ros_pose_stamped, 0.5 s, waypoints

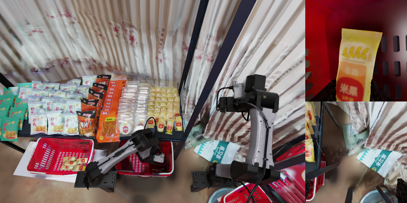R 273 -349 752, 46 1 -89, 1 -100 -1, 94. L 210 -15 137, 25 -36 -90, -94 13 -31, 36. Camera -154 32 1415, 56 -2 -83, 0 -100 2
right_pose: {position: {x: 0.2725, y: -0.3488, z: 0.7521}, orientation: {x: -0.971, y: -0.004, z: -0.239, w: 0.006}}
right_gripper: {position: 0.0938}
left_pose: {position: {x: 0.2095, y: -0.0150, z: 0.1368}, orientation: {x: 0.621, y: -0.752, z: 0.222, w: 0.019}}
left_gripper: {position: 0.0357}

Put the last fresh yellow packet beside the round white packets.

right_pose: {position: {x: 0.2724, y: -0.3486, z: 0.7523}, orientation: {x: -0.971, y: -0.004, z: -0.239, w: 0.007}}
right_gripper: {position: 0.0940}
left_pose: {position: {x: 0.2097, y: -0.0153, z: 0.1358}, orientation: {x: 0.621, y: -0.754, z: 0.214, w: 0.018}}
left_gripper: {position: 0.0311}
